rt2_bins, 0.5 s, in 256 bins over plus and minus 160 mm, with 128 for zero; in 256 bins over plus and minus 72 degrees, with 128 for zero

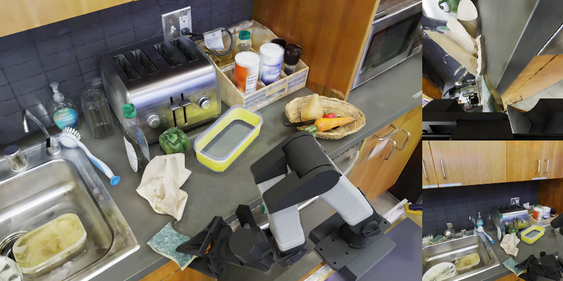R 197 345 4, 81 46 -36, -31 -19 -93, 58. Camera -169 530 799, 58 -41 -71, -58 -82 0

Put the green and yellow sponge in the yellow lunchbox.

0 128 128 127 127 129 127 211
